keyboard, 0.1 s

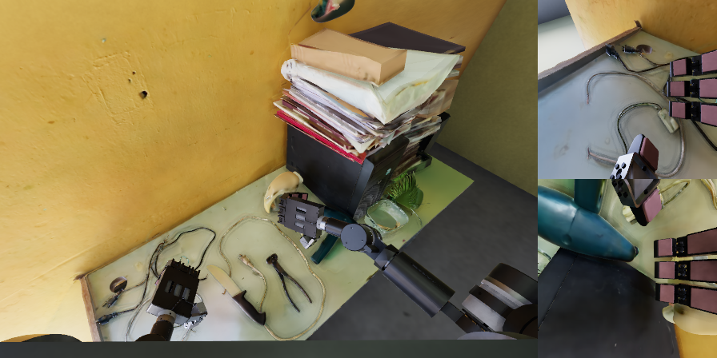R 142 846 555, -23 97 7, -24 -13 96, 45, tips -24 92 160, -33 137 165, -34 159 141, -33 178 114. L -296 880 245, 41 89 20, 71 -17 -68, 70, tips -25 -97 158, -14 -170 179, -21 -192 154, -19 -211 126. Base. Camera 948, 0 74 67, 100 0 0

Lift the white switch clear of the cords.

R> d1 r10 s15 k4 q1 j3 x1 L> d2 f4 x1 B 0 0 0.2
